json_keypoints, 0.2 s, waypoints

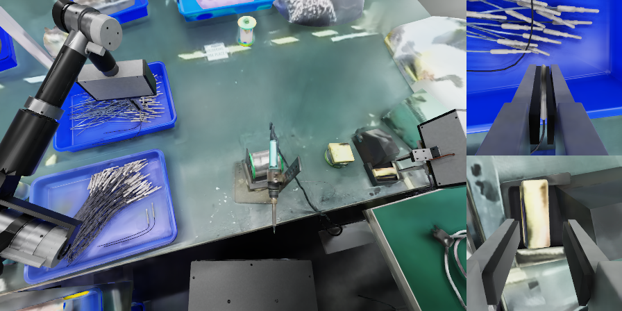R 455 -376 92, 10 17 -98, 99 3 10, 25. L 642 352 96, 9 2 -100, 12 -99 -1, 2. Camera 257 79 638, 39 -1 -92, -1 -100 0
{"right": {"points": [443.4, -396.0, 210.0, 432.8, -376.4, 90.0, 477.1, -375.2, 94.6]}, "left": {"points": [631.0, 350.0, 215.5, 643.8, 341.3, 96.0, 641.0, 363.5, 96.2]}}

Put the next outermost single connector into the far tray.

{"right": {"points": [442.2, -394.5, 208.2, 432.2, -375.0, 88.2, 476.0, -373.8, 92.8]}, "left": {"points": [674.6, 378.9, 221.1, 685.1, 371.4, 101.4, 682.7, 391.3, 101.6]}}
